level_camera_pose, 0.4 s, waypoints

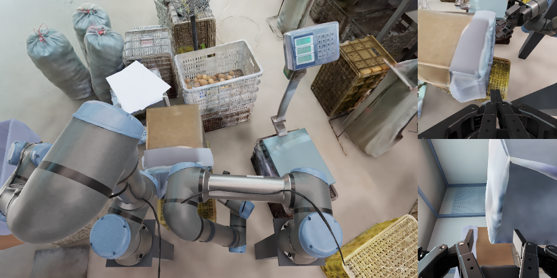R -108 1050 382, -82 3 57, 0 100 -4, 61. L -406 890 339, 60 79 13, 29 -6 -96, 2. Camera 1733, -2 88 47, 100 2 0
R473762346418503557500600496061 L399723335560579513529494404002

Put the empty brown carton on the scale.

R471763347417503556501600496061 L398720333559579515528497404001
